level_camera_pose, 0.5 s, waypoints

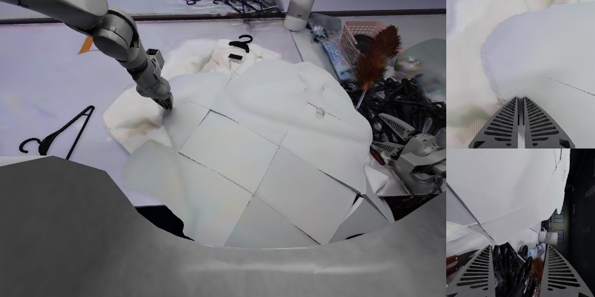R 584 560 414, -30 36 88, -12 -93 34, 102. L -222 535 509, 4 96 27, 99 0 -16, 9. Base. Head 0 60. Camera 653, 0 86 50, 100 1 0
R646640353470536588488407534102 L445634377504596527599500484009 B500500500 E500500

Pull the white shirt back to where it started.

R644640352470536588488407533103 E500499
